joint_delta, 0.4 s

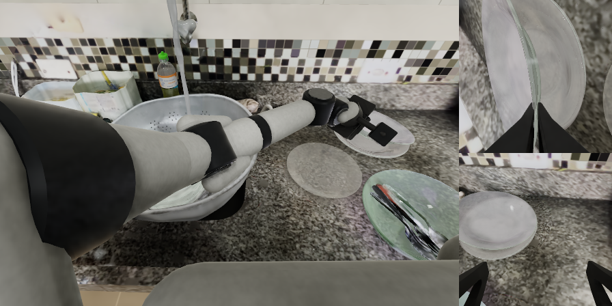R joints 36 58 80 -121 59 56 -38, 421 -520 216, 88 8 -47, 9 -100 0, 89. L joints -43 -18 -55 -58 -52 -4 -43, 560 -309 97, 33 -63 -70, -38 60 -71, 3. Torso joints 707. Base. Camera 63 57 509, 70 0 -72, -1 -100 0

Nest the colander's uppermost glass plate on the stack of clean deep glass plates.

L502479509531484489515517 B500500500
